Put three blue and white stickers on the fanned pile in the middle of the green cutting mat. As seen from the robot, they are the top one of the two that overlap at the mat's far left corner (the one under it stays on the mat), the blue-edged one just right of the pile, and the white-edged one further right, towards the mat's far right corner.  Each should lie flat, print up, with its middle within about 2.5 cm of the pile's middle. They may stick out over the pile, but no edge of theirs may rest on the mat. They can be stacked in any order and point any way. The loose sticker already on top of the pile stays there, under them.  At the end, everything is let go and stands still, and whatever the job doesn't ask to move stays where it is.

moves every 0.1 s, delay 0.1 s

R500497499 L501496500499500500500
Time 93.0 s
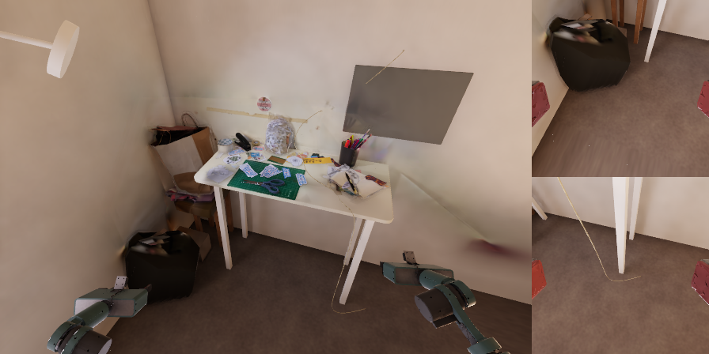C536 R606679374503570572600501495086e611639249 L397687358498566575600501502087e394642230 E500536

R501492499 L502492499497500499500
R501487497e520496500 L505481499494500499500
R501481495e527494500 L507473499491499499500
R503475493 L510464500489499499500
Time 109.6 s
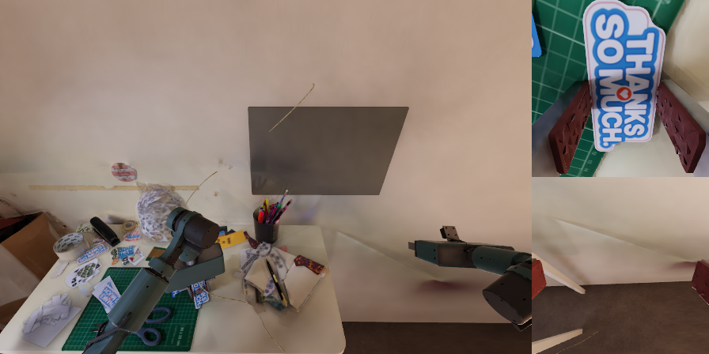C536 R606633357503570572600501496086e633630256 L455668343500600501591500541036e433622278 E500536

L500494500
L501488500
L501484500
L500484500
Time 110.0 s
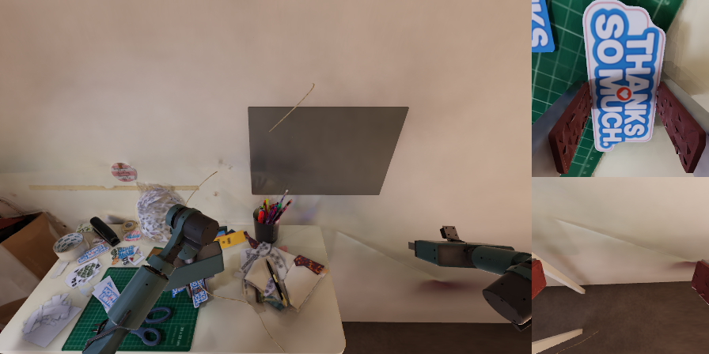C536 R606633357503570572600501496086e633630256 L454665343499600500591501541036e433622278 E500536

L500485500
L500489501
L500494501
L500497500
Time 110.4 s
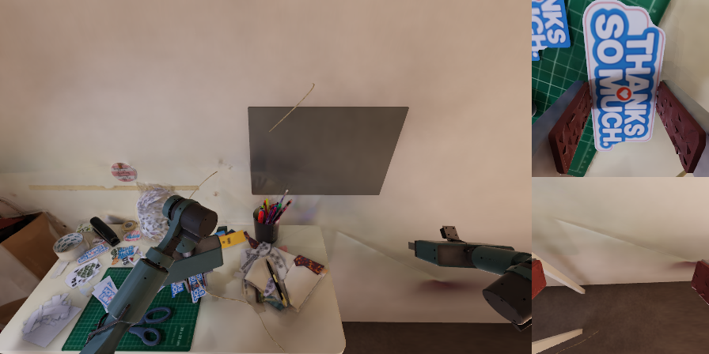C536 R606633357503570572600501496086e633630256 L454660343499600500591501541036e434620280 E500536

hold
hold
hold
L492500501500505500500
L483500502500510500500
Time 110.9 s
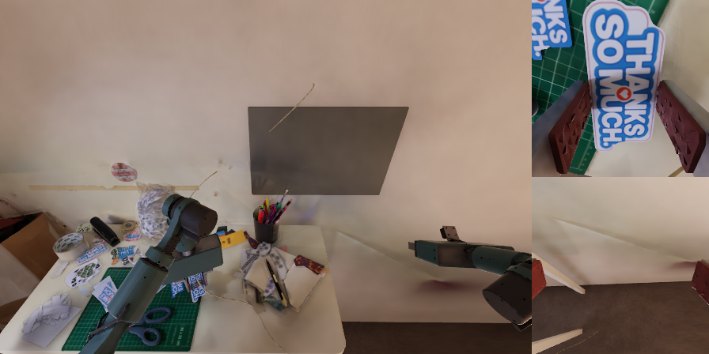C536 R606633357503570572600501496086e633630256 L454659343500600500592500539036e433620280 E500536

L466501503500518500500
L454501504500525500500
L446503504500527500500
L442505505500529500500
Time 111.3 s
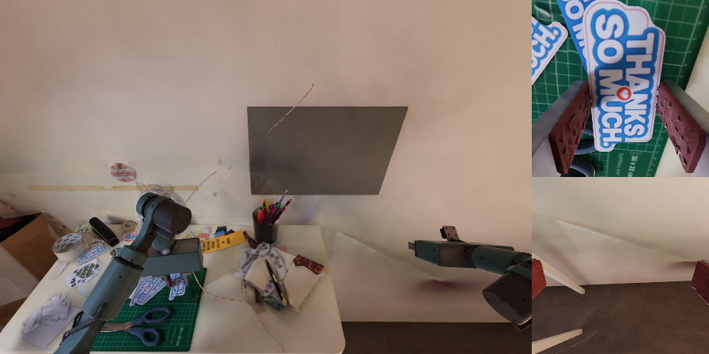C536 R606633357503570572600501496086e633630256 L439659344500600500600500508036e421623282 E500536

L450509504500524501500
L458512504500520501500
L475513502500512500500
L489513501500503500500
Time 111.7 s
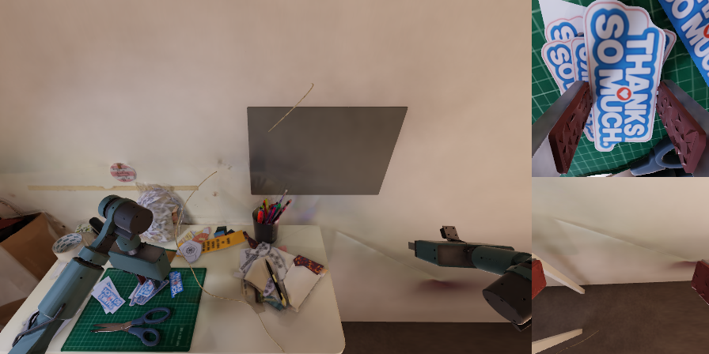C536 R606633357503570572600501496086e633630256 L419663346500600500596500474036e404625282 E500536

L498509500
L500506499
L500503500
hold
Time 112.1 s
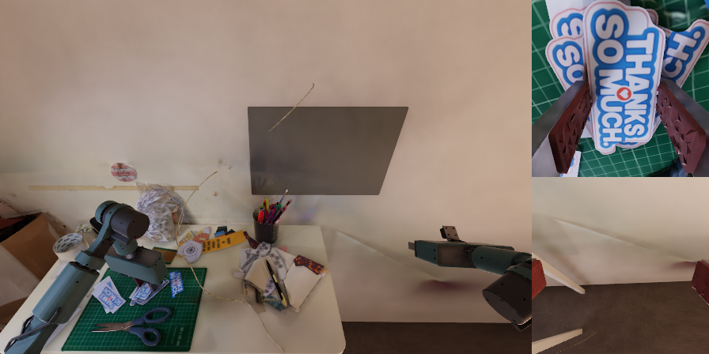C536 R606633357503570572600501496086e633630256 L418667346500600500596500472036e402626281 E500536

hold
hold
L500501500500500500514
L500500500500501500511
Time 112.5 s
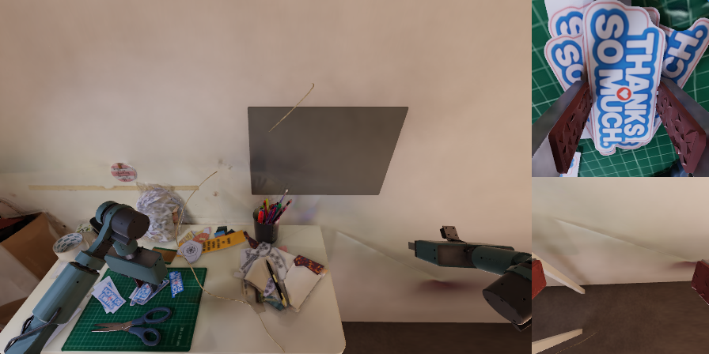C536 R606633357503570572600501496086e633630256 L418667346500600500596500472040e402626281 E500536

hold
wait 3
L500497500
L500493500
L511487500500490500500
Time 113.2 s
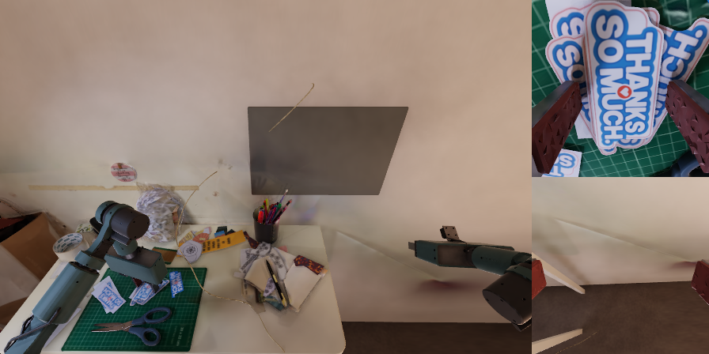C536 R606633357503570572600501496086e633630256 L418666346500600500596500472048e403625281 E500536

L521482501500480500500
L535484501500469500494
L545488501500459500494
L539499501500467499495
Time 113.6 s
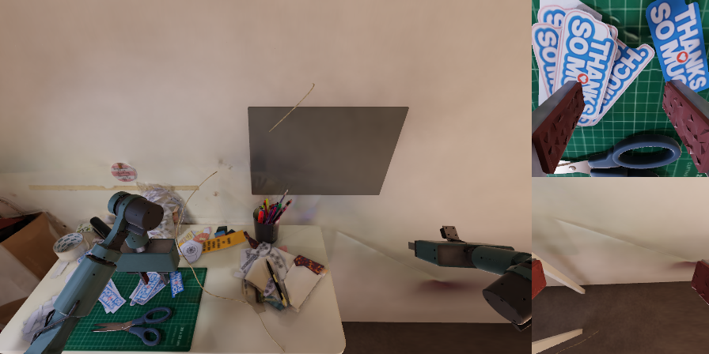C536 R606633357503570572600501496086e633630256 L428660346499600500599501511044e413624283 E500536

L528508501500477500500
L514513500500488500500
L504515499
L500512499
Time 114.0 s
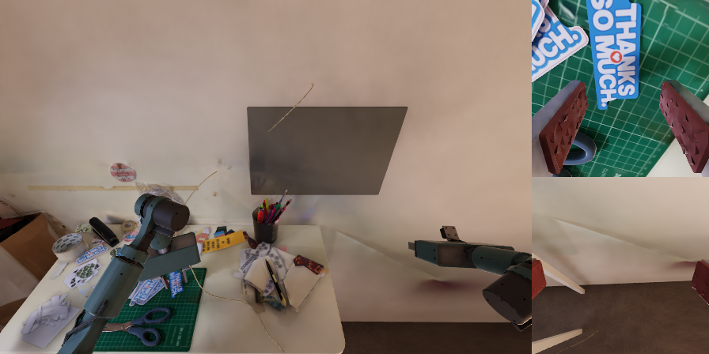C536 R606633357503570572600501496086e633630256 L439663346500600500592500539041e425622281 E500536

L500508500
L500504500
hold
hold
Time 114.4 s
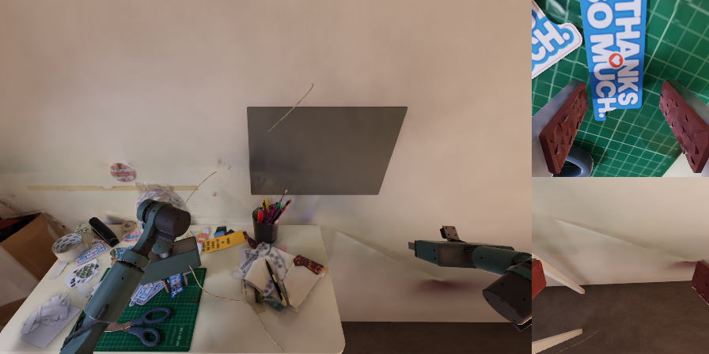C536 R606633357503570572600501496086e633630256 L439666346500600500592500539041e425623280 E500536

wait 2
L498502500
L496504500
L498506500
L500506500
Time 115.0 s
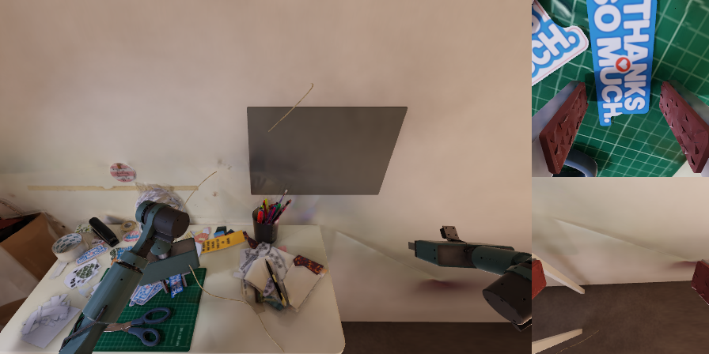C536 R606633357503570572600501496086e633630256 L438667346500600500592500539041e424624280 E500536

L500505500
L500503500
L500501500500500500484
L500501500500500500484
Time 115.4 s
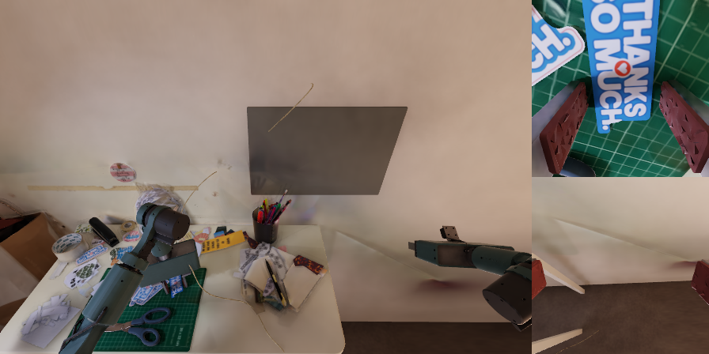C536 R606633357503570572600501496086e633630256 L438668346500600500592500539036e424624279 E500536

L497502499499499500494
L499499500500500500494
L500500500500500500494
L500497500500500500504
L500493500
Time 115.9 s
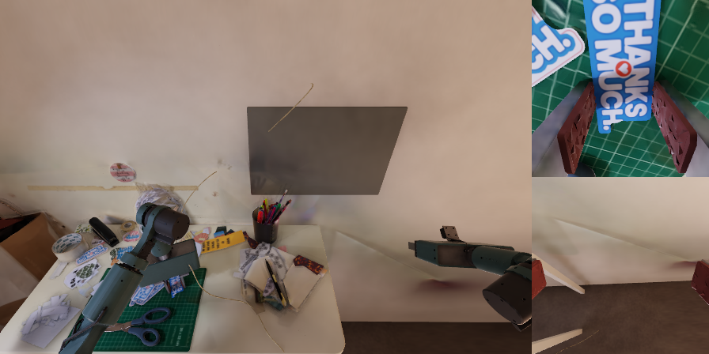C536 R606633357503570572600501496086e633630256 L437668346500600500592500539031e424624280 E500536

L500488500
L500484500
L500484500
L501485500
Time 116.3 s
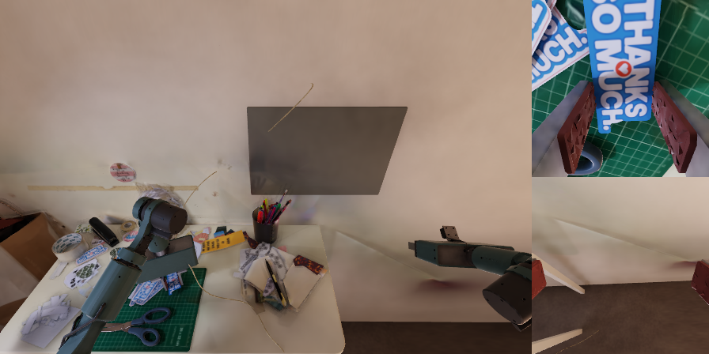C536 R606633357503570572600501496086e633630256 L437663346499600500592500540031e424623281 E500536

L501489501
L500494501
L500497500
hold
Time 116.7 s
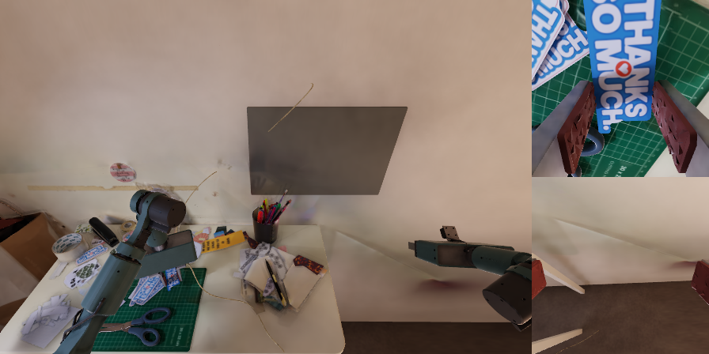C536 R606633357503570572600501496086e633630256 L437659346499600500592500539031e424622282 E500536

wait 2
L492500499500508500500
L484500497500516500500
L471503495500526500500
L462505493500536500500
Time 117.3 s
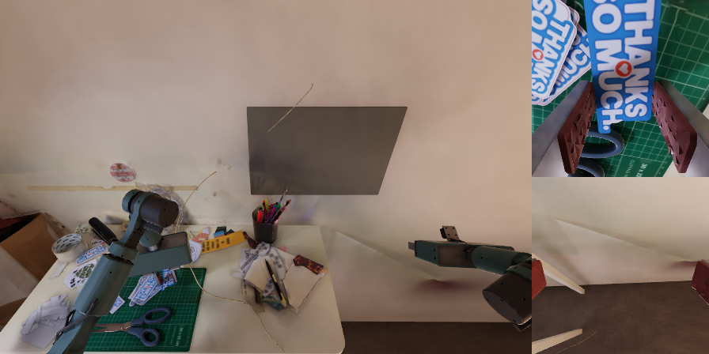C536 R606633357503570572600501496086e633630256 L432659345500600500598500521031e419623282 E500536

L462509493500535501500
L466512493500531500500
L479513496499518500500
L490513498500507501500
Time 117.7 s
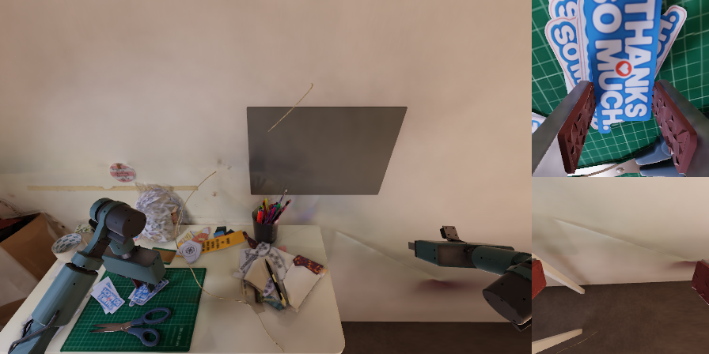C536 R606633357503570572600501496086e633630256 L417663343500600500596500473031e403626280 E500536

L497509499
L499507499
L500503500
hold
